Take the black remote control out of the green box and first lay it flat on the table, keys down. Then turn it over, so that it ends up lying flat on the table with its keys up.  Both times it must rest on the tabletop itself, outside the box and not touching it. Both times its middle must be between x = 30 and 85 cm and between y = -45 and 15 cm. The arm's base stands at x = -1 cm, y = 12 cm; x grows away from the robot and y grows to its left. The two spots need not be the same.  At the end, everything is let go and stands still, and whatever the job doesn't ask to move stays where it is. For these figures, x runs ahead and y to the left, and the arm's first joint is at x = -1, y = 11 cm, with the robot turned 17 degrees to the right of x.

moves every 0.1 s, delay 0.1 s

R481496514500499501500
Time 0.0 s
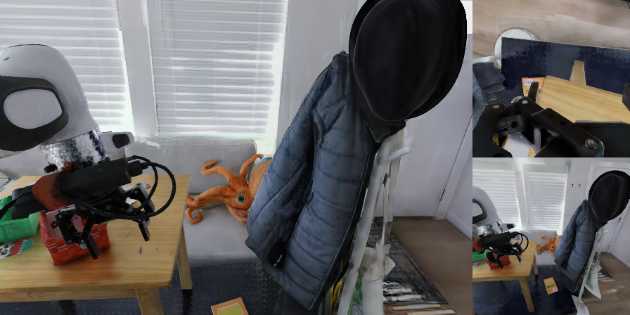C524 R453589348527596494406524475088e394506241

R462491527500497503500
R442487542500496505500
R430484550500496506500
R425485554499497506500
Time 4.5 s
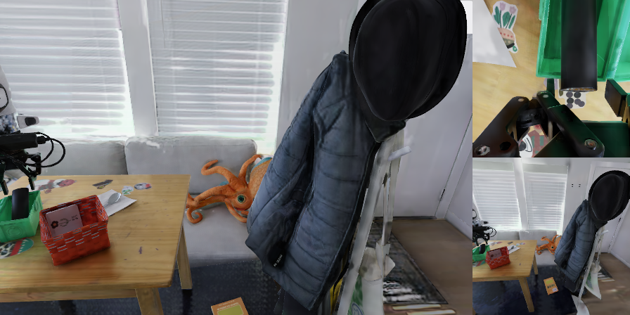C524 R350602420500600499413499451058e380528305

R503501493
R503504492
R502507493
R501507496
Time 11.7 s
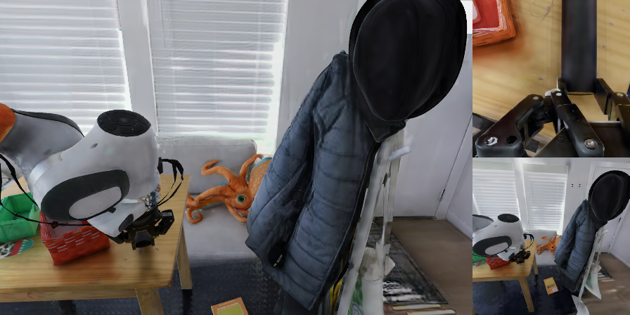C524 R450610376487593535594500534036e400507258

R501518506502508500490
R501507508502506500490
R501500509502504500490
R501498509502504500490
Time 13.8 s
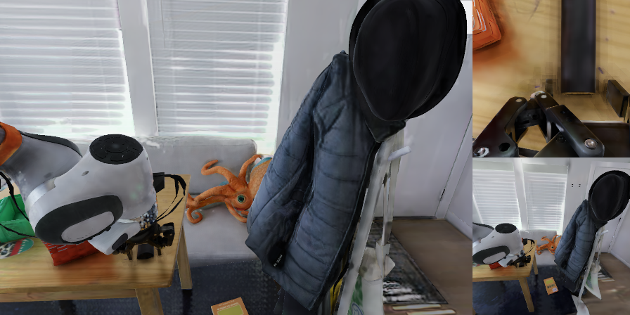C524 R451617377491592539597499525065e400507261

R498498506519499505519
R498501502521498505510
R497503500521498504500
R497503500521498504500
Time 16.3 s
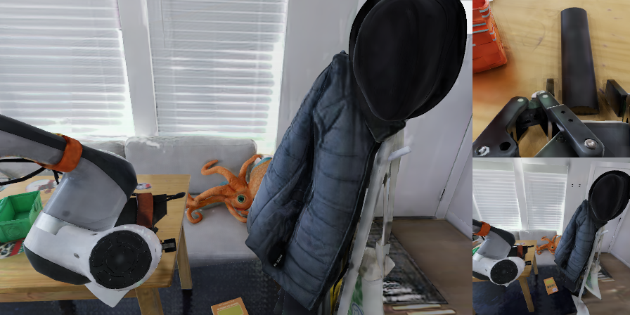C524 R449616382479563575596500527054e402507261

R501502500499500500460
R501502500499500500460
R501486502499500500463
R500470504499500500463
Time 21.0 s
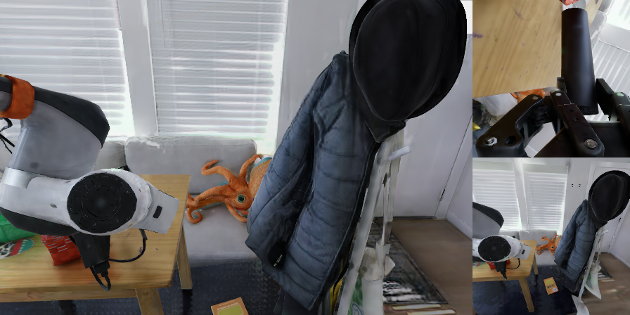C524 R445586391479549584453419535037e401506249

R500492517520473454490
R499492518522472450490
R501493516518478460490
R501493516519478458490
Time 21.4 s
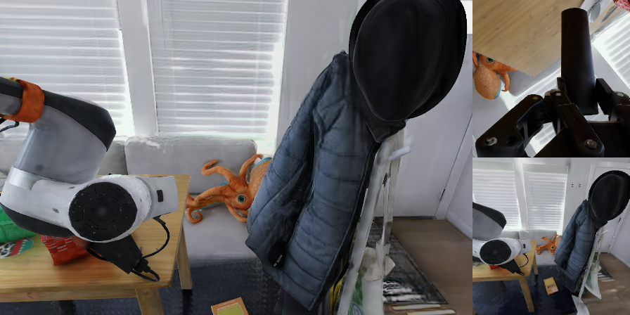C524 R445586393478545586416446507037e401506250

R500496517519477456490
R500498518521476453490
R501503515516483467490
R502508513511490480490
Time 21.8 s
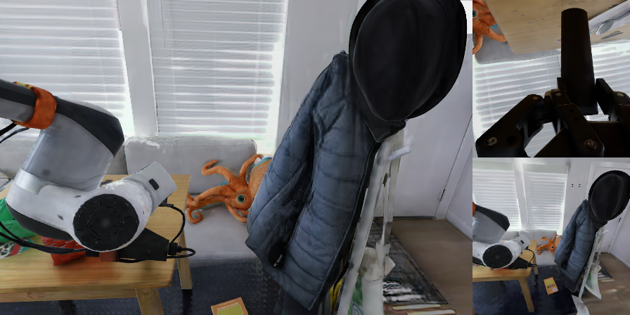C524 R444587396477541588403486481037e401507253

R503510509506495490490
R504511506504497495490
R506511495502498496490
R509513485499499497490
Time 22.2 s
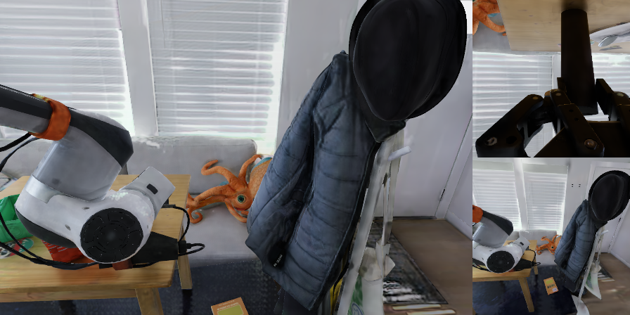C524 R444591396476540588403498475037e402507256

R511522473496499496490
R511530463493498496490
R511539458491498495490
R510546457489499496490
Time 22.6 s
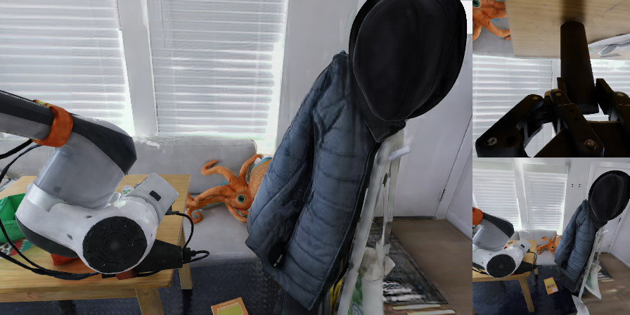C524 R447595391477543587403499475037e402507254

R507550463488499496490
R505552470488499496490
R504544479490499496490
R504538486491499496490
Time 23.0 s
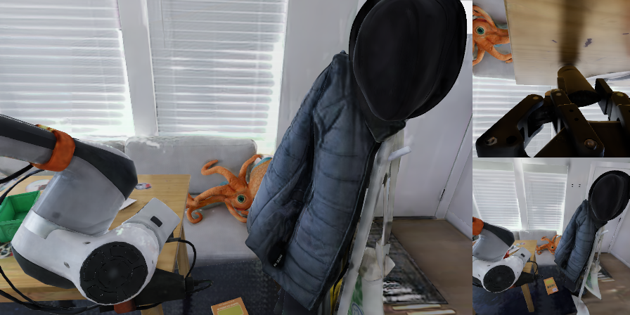C524 R449607381478553582403499475036e402507253

R504526492494499496490
R504515496496499497490
R504508498498499497490
R503504499499499497490
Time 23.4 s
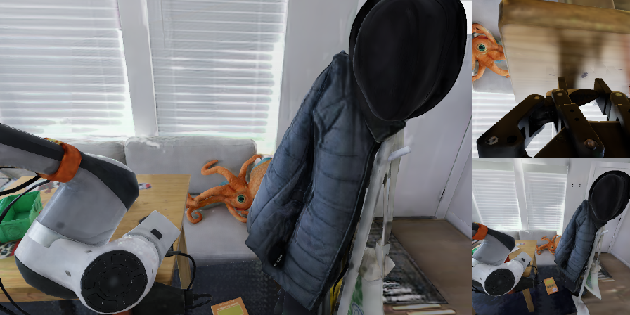C524 R449615378479558579403498475035e403507256

R503503499
R503503499
R503502500
R502502500
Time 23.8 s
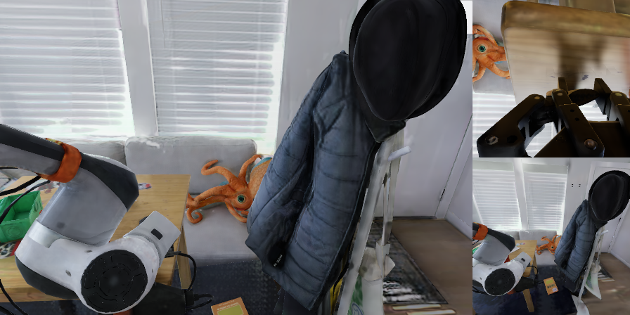C524 R450615378479558578403499475035e403507256

R502501500
hold
hold
hold
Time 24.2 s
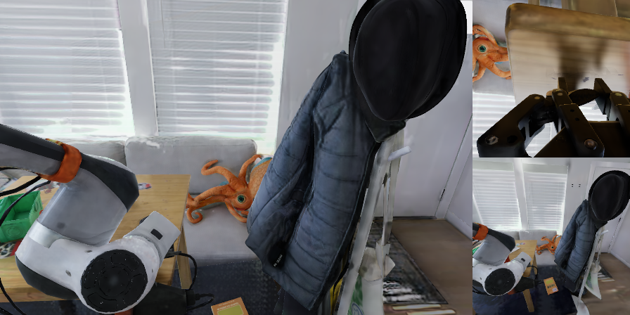C524 R450615377479559578403500474035e403507257

hold
R501500501500500500536
R501499501500500500536
R501499501500500500536
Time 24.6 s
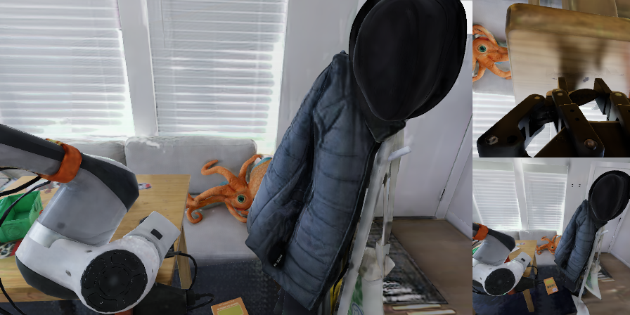C524 R450616377479559578403500474038e403507257

R500498502501500501529
R501483499500500500520
R501468496499500500512
R501451493493501499500
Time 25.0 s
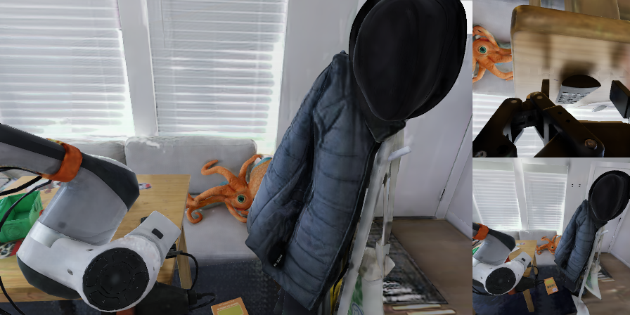C524 R451615377480561577404501473069e402507256

R499436491488502499500
R496434491487502498500
R495439491488503498500
R495460491492503500500
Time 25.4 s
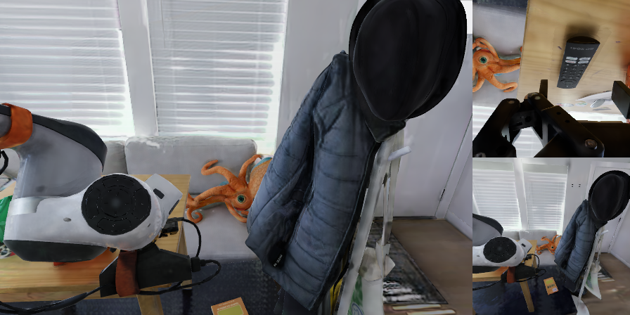C524 R453601376482571568404502472070e401506247

R495481491495502502500
R494495492497502503500
R495501493498501503500
R493501495498501503500
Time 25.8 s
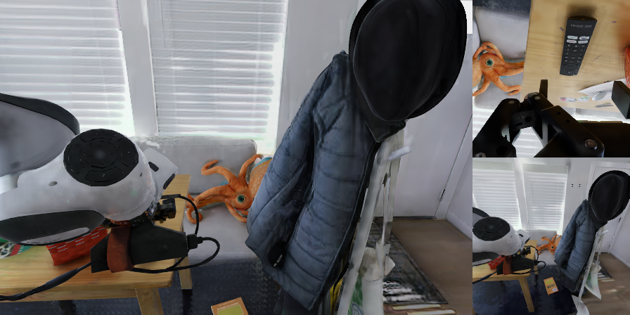C524 R453593375484574566404503474070e399506242

R493501495498501503500
R494501495498500503500
R495500496
R497500497
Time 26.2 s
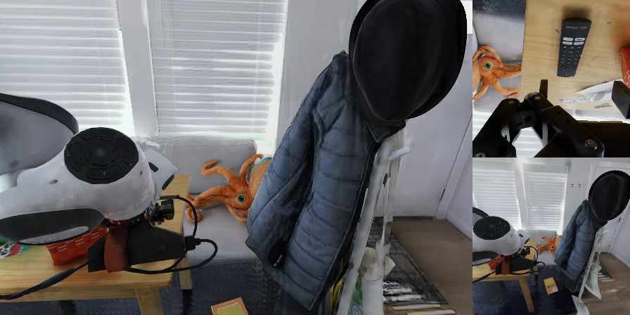C524 R452593375483575564403501474070e398506242

R498499498
R498498499
R499498499
R499498499
hold
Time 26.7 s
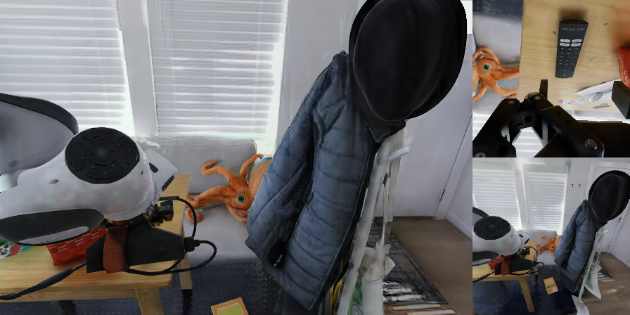C524 R451594374482575564403500474070e398506242

hold
hold
hold
hold
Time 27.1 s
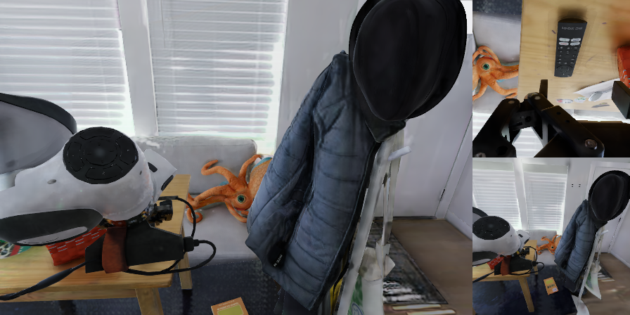C524 R451593374482574564403500474070e398506241

hold
hold
hold
hold
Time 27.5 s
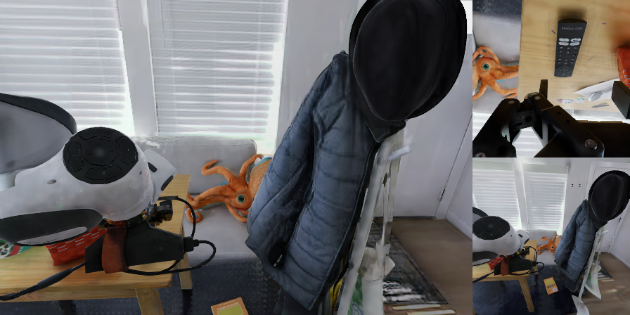C524 R451593374482574564403500474070e398506241

hold
hold
hold
hold
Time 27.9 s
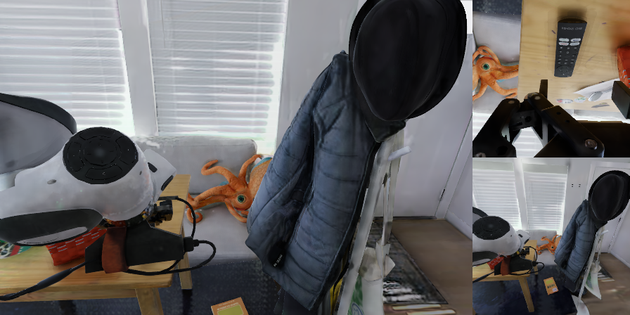C524 R451593374482574564403500474070e398506241

hold
hold
hold
hold
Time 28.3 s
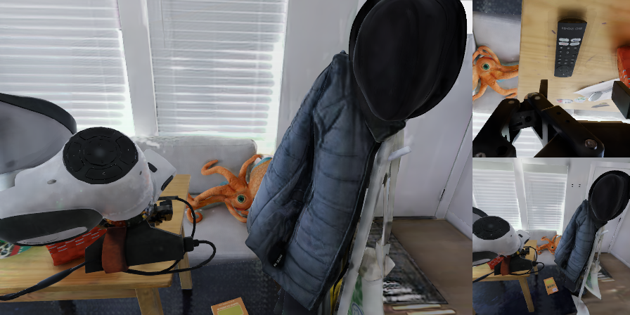C524 R451593374482574564403500474070e398506241

done
